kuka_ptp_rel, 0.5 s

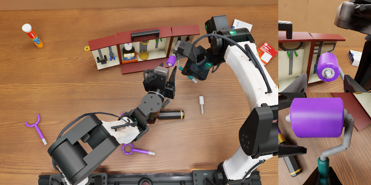R joints 7 106 90 -68 -25 -54, 362 -133 164, 6 44 -90, 89 -42 -15, 10. L joints -50 106 41 62 -26 -13, 363 -68 190, 91 -40 -6, -39 -90 20, 44. Camera 31 36 919, 32 -1 -95, -3 -100 0

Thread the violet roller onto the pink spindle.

R: GRIP(0.0)
L: PTP_REL {A1 -0.02, A2 0.12, A3 0.22, A4 -0.13, A5 0.05, A6 0.00}
L: GRIP(43.9)
